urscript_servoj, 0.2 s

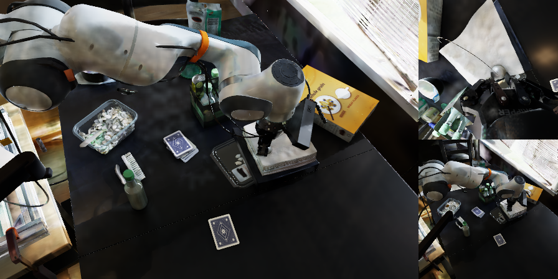R joints -36 64 10 -59 2 122 -162, 695 -349 88, 10 16 -98, -74 -65 -18, 37. Camera 265 -736 844, 33 52 -79, 84 -54 -1
servoj([-0.6252, 1.1108, 0.1822, -1.0366, 0.0362, 2.1373, -2.8348])
rq_move(149)

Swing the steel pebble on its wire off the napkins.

servoj([-0.6281, 1.1647, 0.1840, -0.9534, 0.0408, 2.1195, -2.7875])
rq_move(255)
